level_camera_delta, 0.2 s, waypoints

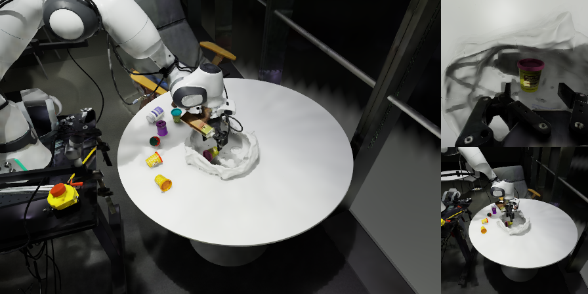R -34 831 858, 0 100 0, -73 0 69, 74. Camera 901, 0 70 71, 100 0 0

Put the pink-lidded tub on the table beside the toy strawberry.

R501503500500500500500
